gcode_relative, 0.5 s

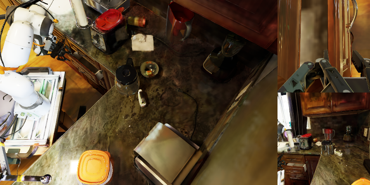R 79 511 143, 59 -2 -81, -61 -67 -42, 46. Camera 635 -477 1446, 1 45 -90, 100 -2 0

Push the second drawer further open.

G91 G1 X-55.3 Y-61.0 Z0.0 A-10.6 B8.3 C-2.2 S45.7
